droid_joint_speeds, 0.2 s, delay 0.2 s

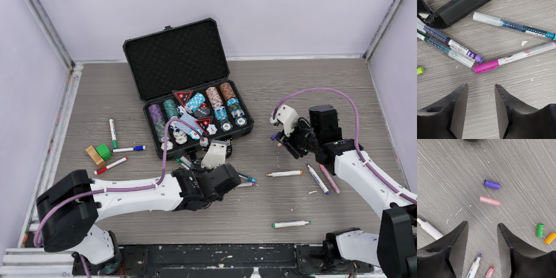R joints 12 72 41 -13 -16 -38, 321 -207 112, 61 42 -67, 73 -62 29, 36. L joints -67 89 53 -25 -33 -46, 199 24 77, 65 -14 -74, -21 -98 1, 31. Camera -159 8 951, 50 2 -86, -1 -100 -3

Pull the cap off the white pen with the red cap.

[0.22, -0.08, -0.02, -0.04, -0.02, -0.14, 0.51, 0.06, -0.11, -0.09, -0.60, -0.15, -0.86, 0.62]
